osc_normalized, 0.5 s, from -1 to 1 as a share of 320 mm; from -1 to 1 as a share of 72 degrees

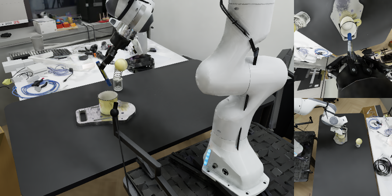R 565 209 249, 20 54 -82, -90 43 6, 17. Camera -427 556 683, 75 -43 -50, -50 -87 0

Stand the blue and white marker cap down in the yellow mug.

[-0.015, -0.025, -0.257, 0.008, -0.009, 0.013, 1.00]
